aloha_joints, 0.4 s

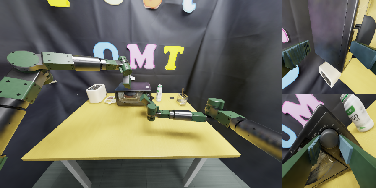R joints -11 87 1 -86 -11 83 135, 787 -61 140, 100 0 -1, 0 -70 -71, 36. L joints -39 89 30 -68 -97 60 23, 811 105 263, 71 0 -71, -71 -1 -71, 86. Torso joints 485. Base. Camera 129 1 491, 90 0 -44, 0 -100 0
[-0.688, 1.559, 0.522, -1.181, -1.685, 1.051, 0.400, 1.00, -0.196, 1.523, 0.019, -1.500, -0.188, 1.447, 2.363, 0.42, 0.485, 0.000, 0.000, 0.000]

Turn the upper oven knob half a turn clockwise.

[-0.688, 1.559, 0.522, -1.181, -1.685, 1.051, 0.400, 0.99, -0.196, 1.523, 0.019, -1.500, -0.189, 1.449, 2.363, 0.70, 0.485, 0.000, 0.000, -0.001]
